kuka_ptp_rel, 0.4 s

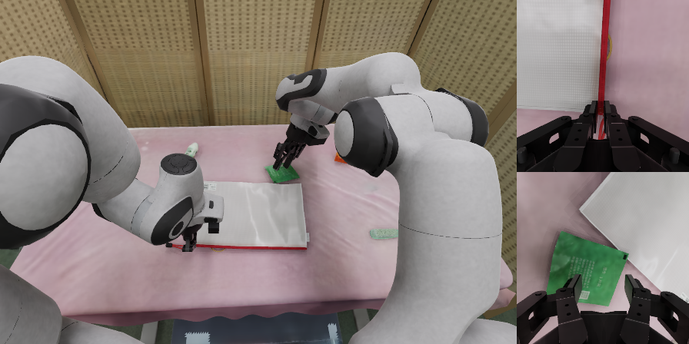R joints 4 44 3 -89 22 115 88, 620 -99 47, -30 35 -89, -58 68 46, 50. L joints -13 1 0 -165 15 165 16, 331 170 40, 0 7 -100, -100 -4 0, 8. Camera -56 7 795, 65 -2 -76, -1 -100 3

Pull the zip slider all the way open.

R: PTP_REL {A1 3.30, A2 -1.64, A3 1.38, A4 -5.89, A5 3.78, A6 7.24, A7 5.18}
R: GRIP(50.0)
L: GRIP(0.5)
